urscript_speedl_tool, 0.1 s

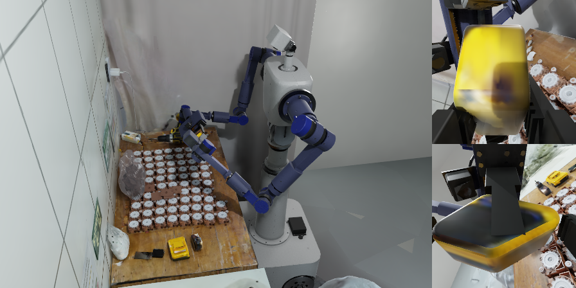R -98 1058 1610, 26 4 -96, -73 66 -17, 80. L -95 1065 1602, -4 29 96, 69 70 -18, 23. Camera 1291, 0 56 83, 100 0 0

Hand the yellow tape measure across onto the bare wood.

speedl(in_tool([0.001, 0.001, -0.050, 0.00, 0.00, 0.00]), a=5) # right
rq_move(5) # right
speedl(in_tool([0.000, 0.000, 0.000, 0.00, 0.00, 0.00]), a=5) # left
rq_move(255) # left
